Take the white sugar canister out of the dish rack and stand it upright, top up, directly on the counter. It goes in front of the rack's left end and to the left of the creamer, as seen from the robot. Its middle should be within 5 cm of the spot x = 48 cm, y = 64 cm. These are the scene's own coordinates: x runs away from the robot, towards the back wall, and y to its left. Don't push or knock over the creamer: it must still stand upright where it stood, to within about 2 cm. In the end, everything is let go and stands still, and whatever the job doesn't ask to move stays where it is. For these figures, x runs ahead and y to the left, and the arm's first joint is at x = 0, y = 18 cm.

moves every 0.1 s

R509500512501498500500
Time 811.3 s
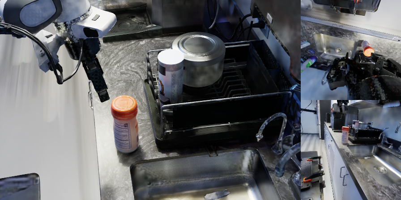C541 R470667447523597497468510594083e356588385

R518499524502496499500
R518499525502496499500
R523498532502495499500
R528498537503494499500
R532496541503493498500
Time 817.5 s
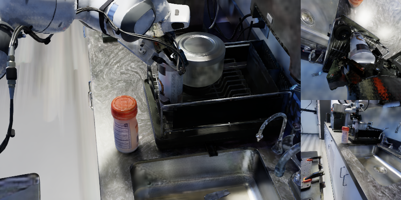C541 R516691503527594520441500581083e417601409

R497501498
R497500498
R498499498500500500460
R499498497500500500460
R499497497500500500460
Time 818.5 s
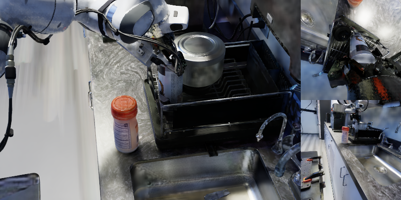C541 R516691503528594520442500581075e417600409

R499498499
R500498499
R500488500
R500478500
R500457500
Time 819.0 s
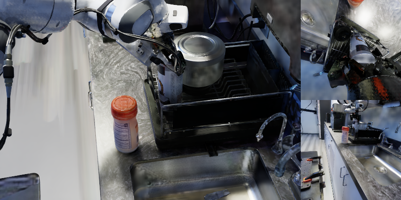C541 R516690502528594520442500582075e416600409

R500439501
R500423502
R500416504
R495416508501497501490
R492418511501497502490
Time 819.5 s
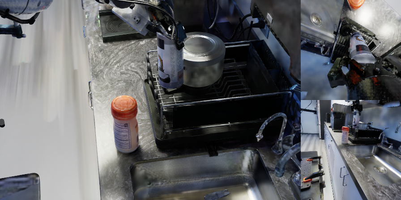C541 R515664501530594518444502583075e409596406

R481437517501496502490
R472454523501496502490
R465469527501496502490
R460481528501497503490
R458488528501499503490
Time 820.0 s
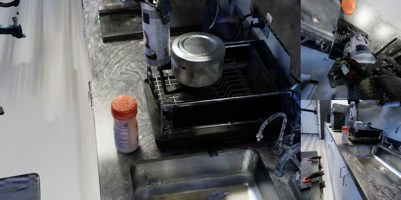C541 R504650507529594519442502581075e404593406

R456491526
R468494518
R468499516
R467503516
R462507519
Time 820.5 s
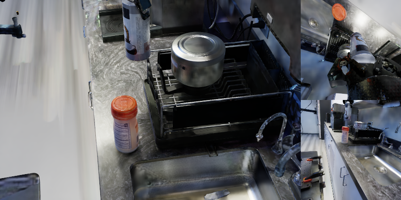C541 R491652514527594518442501581075e400592407

R463515520
R467522520
R472528518
R481534514502500498490
R487537512502500497490
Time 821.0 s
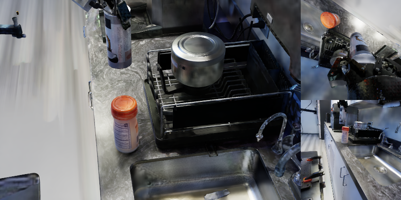C541 R478664519525595518442500581075e397591407

R490538510502500497490
R495524509502500498490
R497525510502500498490
R500528512503500498490
R501535513503499498490
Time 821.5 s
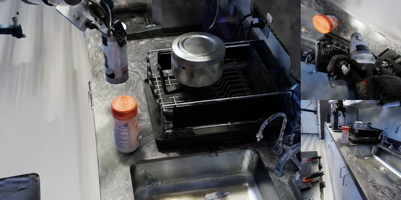C541 R475678519527595518442501582075e397592408

R501528514503499499490
R503530514
R505532514
R506535514
R506528514
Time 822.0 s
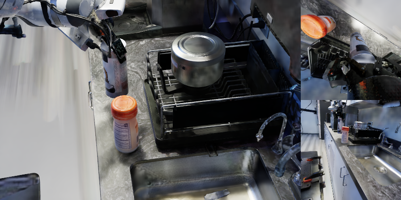C541 R474692518526595518442501582075e400593410

R505526514
R505521515
R505519515
R505516515
R505512515
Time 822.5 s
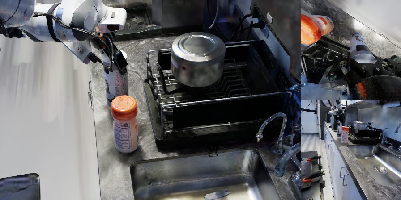C541 R474702518526595518442500581075e404595412

R505509514
R505506514
R505505514
R505505514
R504504514
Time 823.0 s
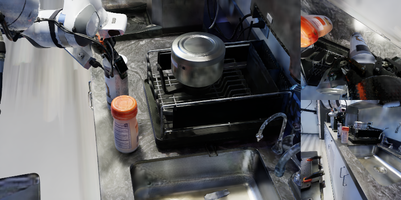C541 R474705518526595518442500582075e406596413

R504504514
R504504514
R505502514
R505500514
R505499514
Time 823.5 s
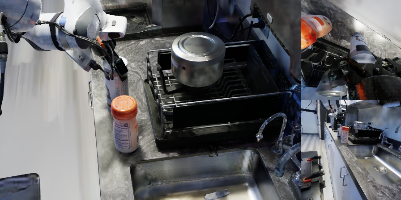C541 R474707519526595518442500582075e406597414

R504499514
R504499514
R504499513
R504499510
R504499507
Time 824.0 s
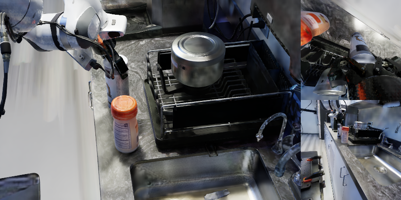C541 R474707521527594520442499581075e407597414

R503499504
R502498502
hold
R500498499
R499499498
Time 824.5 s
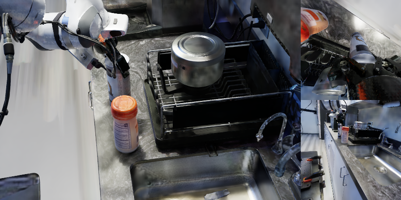C541 R475707523527594521442499581075e408598415

R499499498
R499499498
R499499498499500500514
R499499498499500500509
R499499498499500500509
R499500497
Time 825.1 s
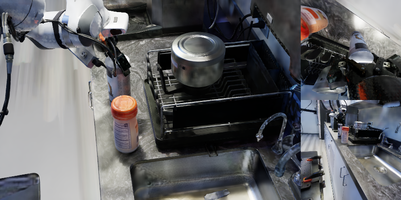C541 R476706523528594522442499581084e408598415

R497504495
R496507494
R496507494
R497506495
R498504496
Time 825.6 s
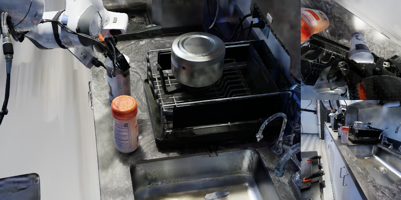C541 R475707522527594520442500581084e408598415

R499502498
hold
R499496499
R498492498
R495482496
R492472494
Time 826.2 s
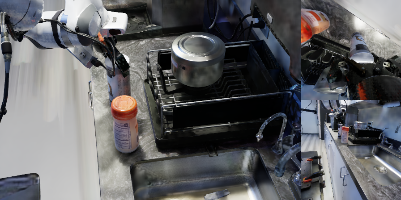C541 R475705522528594520442500581084e406597414

R488462491
R483456489
R482456488
R483458487
R486466488
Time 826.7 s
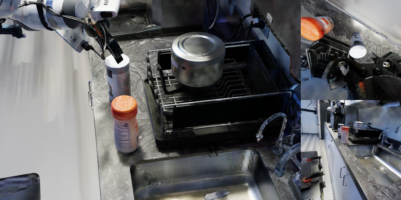C541 R471690520529594519443501582084e398592409

R488473489
R492484492
R494493495
R496498497
R497501499500498502500
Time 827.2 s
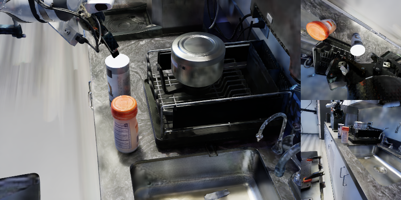C541 R469685517529594519443501582084e394590406

R497500500501498502500
R498500500501498502500
R498499500
hold
hold
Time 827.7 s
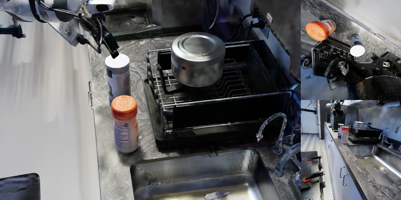C541 R469685517527594520442500582084e394590406

hold
hold
hold
hold
hold
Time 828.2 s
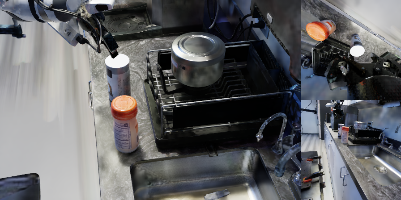C541 R468685517527594520442500581084e394590406

hold
hold
hold
hold
hold
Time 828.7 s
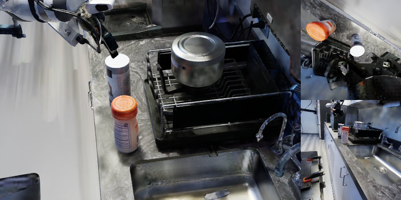C541 R468685517527594520442500581084e394590406

hold
hold
hold
hold
hold
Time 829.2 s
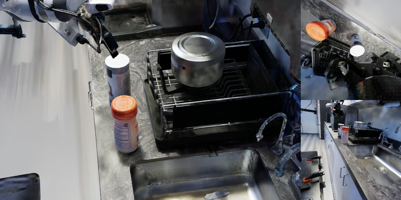C541 R468685517527594520442500581084e394590406

done
